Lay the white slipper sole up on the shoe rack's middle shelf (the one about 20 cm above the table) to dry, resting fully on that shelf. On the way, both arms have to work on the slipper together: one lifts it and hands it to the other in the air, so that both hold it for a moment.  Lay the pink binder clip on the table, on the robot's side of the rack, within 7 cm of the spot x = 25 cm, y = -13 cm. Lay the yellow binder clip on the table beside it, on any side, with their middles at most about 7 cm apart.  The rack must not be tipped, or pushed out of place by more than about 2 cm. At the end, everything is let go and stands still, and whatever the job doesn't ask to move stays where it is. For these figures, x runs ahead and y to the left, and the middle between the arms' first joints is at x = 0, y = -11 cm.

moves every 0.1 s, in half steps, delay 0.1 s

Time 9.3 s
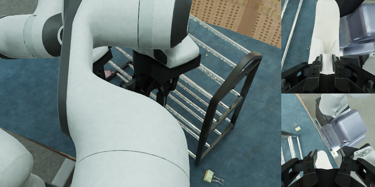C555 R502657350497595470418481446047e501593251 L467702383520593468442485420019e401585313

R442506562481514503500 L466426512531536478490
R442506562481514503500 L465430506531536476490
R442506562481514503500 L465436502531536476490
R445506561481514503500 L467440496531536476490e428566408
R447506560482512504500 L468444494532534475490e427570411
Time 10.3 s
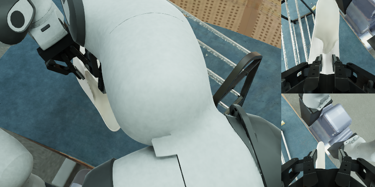C555 R484661367488587453415467460047e511584282 L464677392543590492418536456019e384599292

R486510525493506499500 L480472483518522487490
R491508518496506497500 L482480482513520491490
R495508513497504495500 L484484481510516493490
R498508510499504494500 L485488483508514494490
R500508509499504494500 L485488483508514494490
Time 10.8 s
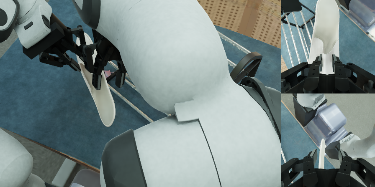C555 R481662369485585449415463464047e516583289 L463671393550587496417547469019e379605288

R500508509499504494500 L484488486508514494490
R501510511499504494500 L484486486506514495490e476530483
R503508510501504493500 L486490485505510497490e480526483
R503506510501504493500 L485494483502506499490
R504504509501502493500 L487498482
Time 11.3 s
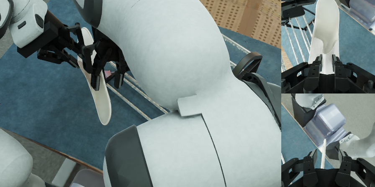C555 R480663369484584448414462465047e516583290 L463669393552585498417550475019e377606287

R504504509502502495500 L485500483
R504504509502502495500 L486500485
R504504509502502495500 L486500485
R504502504 L487500487
L488502490
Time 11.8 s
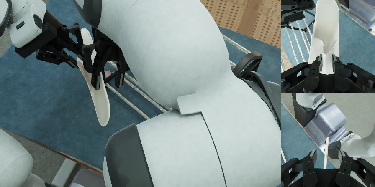C555 R481663370486585449413464465047e516583290 L462669392552585496417550476019e376608287

L493502495
L496506497
L499506498
L502506499
hold
